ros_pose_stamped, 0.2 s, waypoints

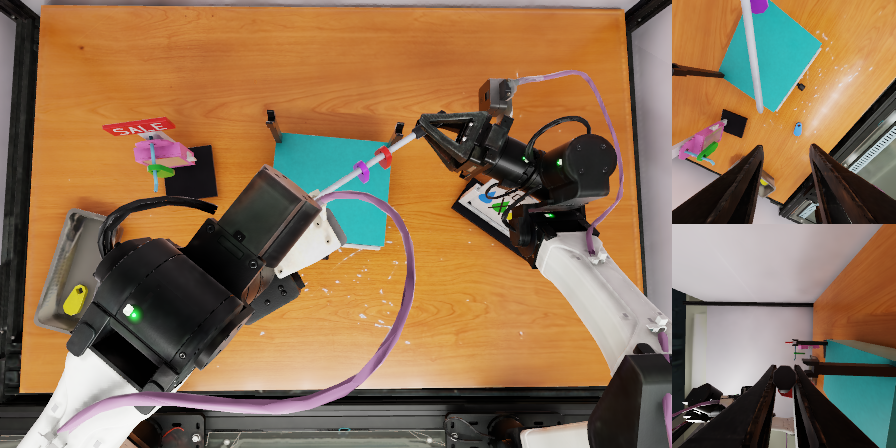R 475 -134 215, 41 91 0, -1 0 -100, 14. L 301 69 254, 14 -9 -99, -86 -51 -7, 45. Camera 298 -3 755, 8 -2 -100, 0 -100 2
right_pose: {position: {x: 0.4746, y: -0.1340, z: 0.2150}, orientation: {x: -0.691, y: 0.154, z: -0.145, w: 0.691}}
right_gripper: {position: 0.0144}
left_pose: {position: {x: 0.3015, y: 0.0692, z: 0.2544}, orientation: {x: 0.866, y: -0.493, z: 0.084, w: 0.006}}
left_gripper: {position: 0.0454}

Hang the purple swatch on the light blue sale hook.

right_gripper: {position: 0.0000}
left_pose: {position: {x: 0.3506, y: 0.0186, z: 0.2561}, orientation: {x: 0.865, y: -0.470, z: 0.158, w: 0.078}}
left_gripper: {position: 0.0461}
